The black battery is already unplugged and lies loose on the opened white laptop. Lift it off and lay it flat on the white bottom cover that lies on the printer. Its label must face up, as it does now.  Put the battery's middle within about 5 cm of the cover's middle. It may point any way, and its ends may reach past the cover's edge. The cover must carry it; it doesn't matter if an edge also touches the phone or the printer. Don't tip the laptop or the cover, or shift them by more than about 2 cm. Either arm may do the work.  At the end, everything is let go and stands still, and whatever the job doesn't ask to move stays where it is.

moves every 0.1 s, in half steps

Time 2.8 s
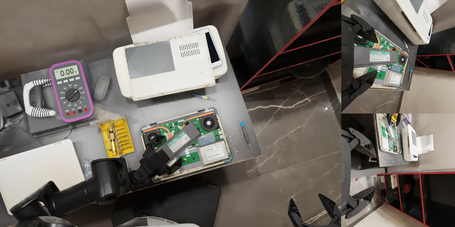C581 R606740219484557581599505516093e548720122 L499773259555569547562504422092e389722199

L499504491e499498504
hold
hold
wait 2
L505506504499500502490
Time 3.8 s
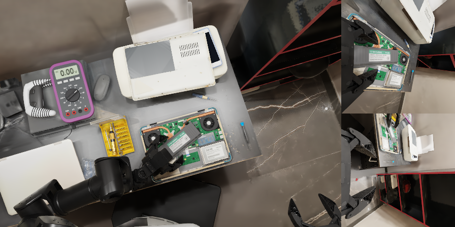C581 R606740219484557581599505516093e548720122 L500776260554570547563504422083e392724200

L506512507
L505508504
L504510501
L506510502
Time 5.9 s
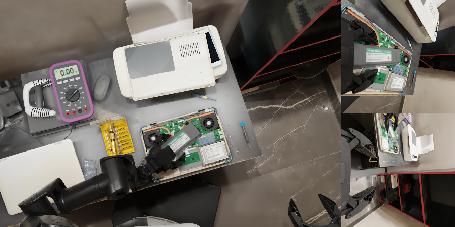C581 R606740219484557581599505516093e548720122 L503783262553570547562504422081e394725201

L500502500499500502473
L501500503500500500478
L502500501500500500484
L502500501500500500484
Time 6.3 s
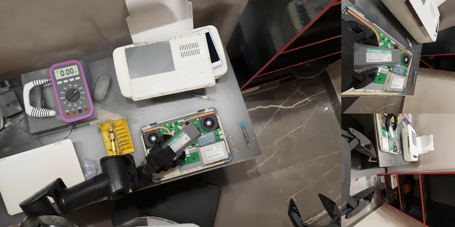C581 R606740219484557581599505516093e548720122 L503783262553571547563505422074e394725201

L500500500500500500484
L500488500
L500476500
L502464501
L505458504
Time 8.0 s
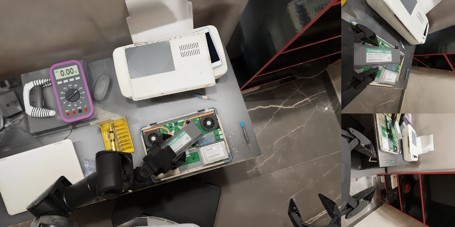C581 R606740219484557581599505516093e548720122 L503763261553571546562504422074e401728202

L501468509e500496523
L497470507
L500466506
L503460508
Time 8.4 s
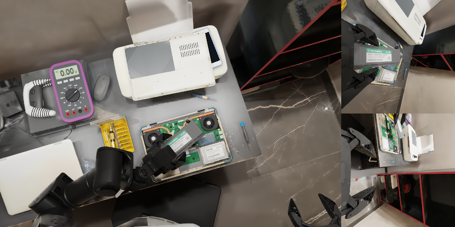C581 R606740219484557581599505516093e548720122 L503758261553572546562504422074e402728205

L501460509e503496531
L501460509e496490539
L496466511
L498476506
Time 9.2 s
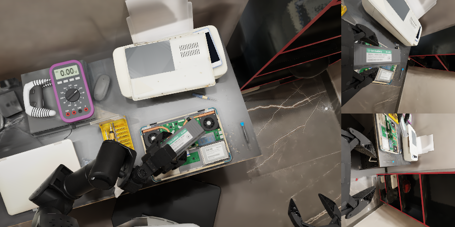C581 R606740219484557581599505516093e548720122 L503751262553571546562504422074e403727212

hold
hold
hold
L499500504e499498502
L502502511e500498506
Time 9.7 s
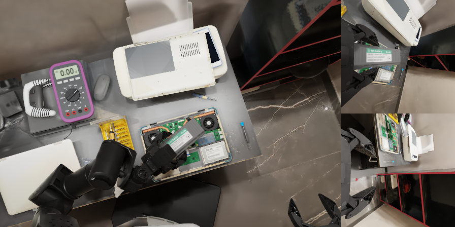C581 R606740219484557581599505516093e548720122 L503751262553571546562504422074e403727212

L505504526e502498511
L508508541501498498490e504496517
L510510553e504496519
L511510562500500496490e506494524
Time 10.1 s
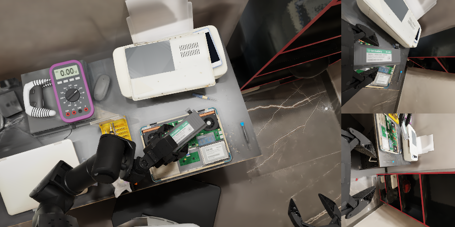C581 R606740219484557581599505516093e548720122 L505753270554570546562503422074e404726215

L511508573e506492528
L507506582503498497490e508492531
L506502592504498495490e507490533
L504502591504502495490e509488533
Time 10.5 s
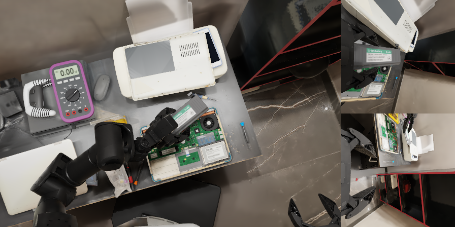C581 R606740219484557581599505516093e548720122 L507754286557568547562502422074e405724221

L497498597e509486538
L491494602505502498490e510484540
L489486603505504498490e509484538
L485486597504504500490e509482538
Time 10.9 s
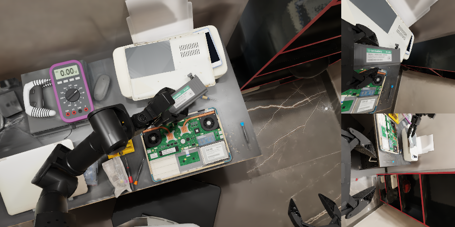C581 R606740219484557581599505516093e548720122 L505754305559566547559504419074e407722229

L478482597504504500490e509480538
L477478590504506500490e508480535
L473478582504504501490e509480533
L472478575503504503490e507480533
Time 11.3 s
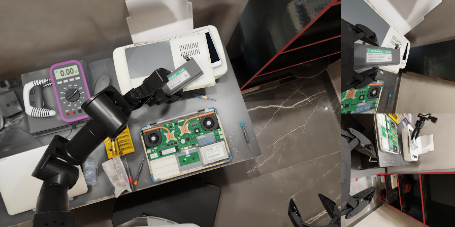C581 R606740219484557581599505516093e548720122 L501750321561565545555506417074e409718235

L471478566503506503490e506480530
L470478557503506503490e505482526
L472482547500504504490e504484523
L472482541500504504490e505484521
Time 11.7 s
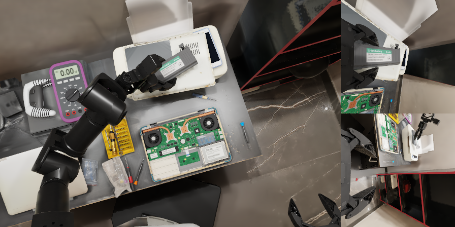C581 R606740219484557581599505516093e548720122 L495747331561567543551508415074e410715240

L477484532e504486517
L483488523501502503490e502490511
L487492517e501492509
L494494511e502496505
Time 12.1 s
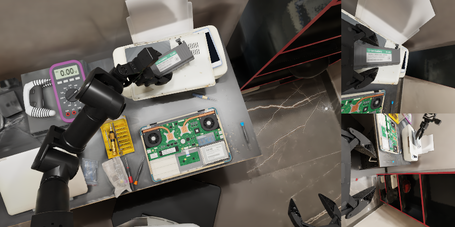C581 R606740219484557581599505516093e548720122 L492745334560568542550509414074e410713242

L499498504
hold
hold
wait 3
L505508504
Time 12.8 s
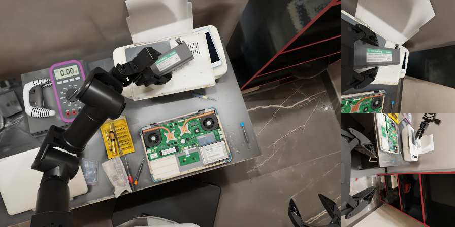C581 R606740219484557581599505516093e548720122 L492746335560568542550509414074e411713242

L507516505
L507522503
L506524500
L506524500
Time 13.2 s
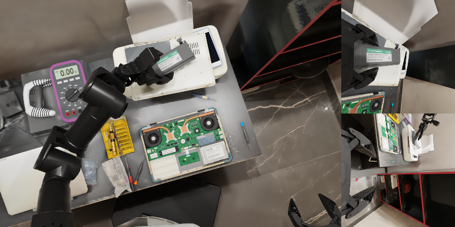C581 R606740219484557581599505516093e548720122 L494749336561567542550509414074e412714242

L506522500
L504520500
L503518499
L503516499
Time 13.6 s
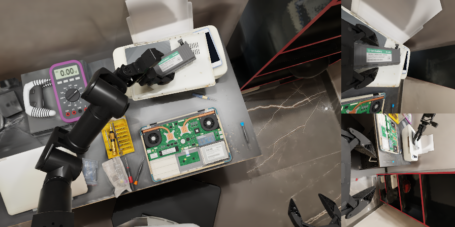C581 R606740219484557581599505516093e548720122 L494752336561567542550509414074e413715241

L504516500
L504514500
L503514499
L501512498
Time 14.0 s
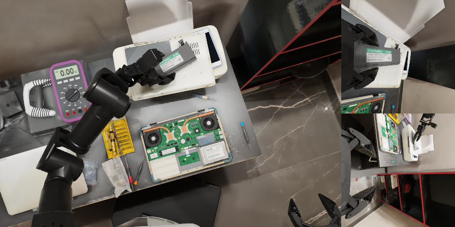C581 R606740219484557581599505516093e548720122 L495753337561567542550509414074e413715241

L501512496
L501512498
L503512499
L503514499
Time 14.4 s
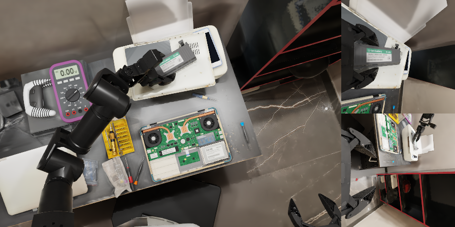C581 R606740219484557581599505516093e548720122 L495755337560567542550509414074e414715241

L503514497
L501514498
L501512498
L501512498
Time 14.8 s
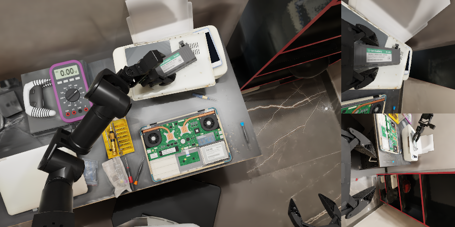C581 R606740219484557581599505516093e548720122 L495756337560567542550509414074e414716241

L503512499
L501510498
L501506498
L501504498
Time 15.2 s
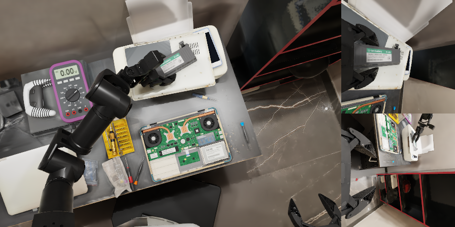C581 R606740219484557581599505516093e548720122 L496758337560568542550509414074e414716240

L501504498
hold
L501504498
hold
L501502498500500500515
L501502498500500500515
L501502498500500500512
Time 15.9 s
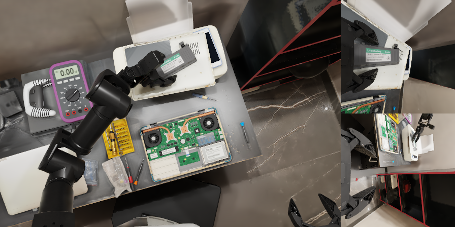C581 R606740219484557581599505516093e548720122 L496757337561567543550509414084e414716240

L499504497500500500506
hold
hold
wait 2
L496488500500500500505
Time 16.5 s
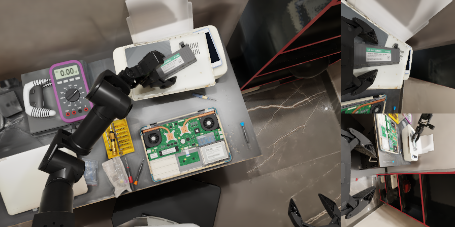C581 R606740219484557581599505516093e548720122 L496758336561567542550509414087e414716240

L494476500500500500505
L492468499
L494466500
L494466498
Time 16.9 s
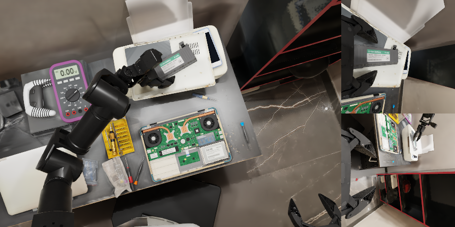C581 R606740219484557581599505516093e548720122 L495753336560567542550509414091e413715241

L496472499
L493474497
L487474495
L482470495
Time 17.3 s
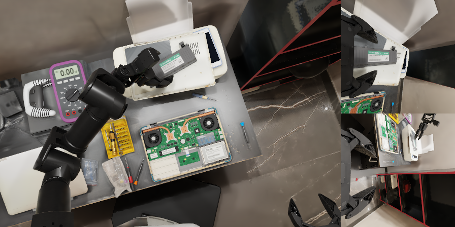C581 R606740219484557581599505516093e548720122 L493748335560567542550509414091e411714241

L485470494
L485472494
L489476496
L492486499
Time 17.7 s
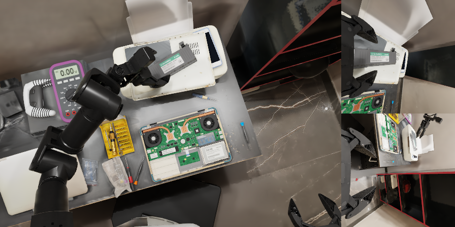C581 R606740219484557581599505516093e548720122 L490743334560567543550510414091e409713242

L498494499
hold
hold
hold
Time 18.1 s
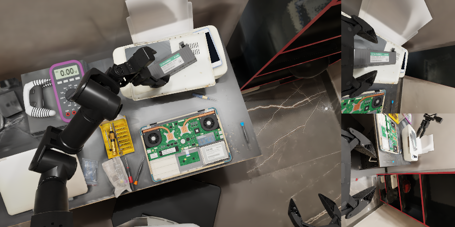C581 R606740219484557581599505516093e548720122 L490743334561567543550509414091e409713242

hold
hold
hold
hold
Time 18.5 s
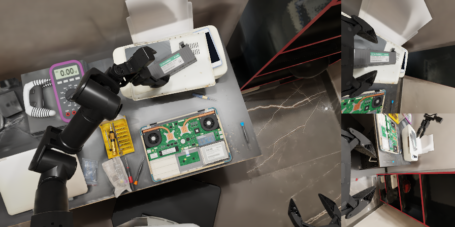C581 R606740219484557581599505516093e548720122 L490743334561567542550509414091e409713242

hold
hold
hold
hold
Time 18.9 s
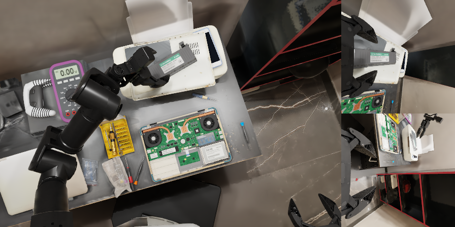C581 R606740219484557581599505516093e548720122 L490743334561567542550509414091e409713242

done
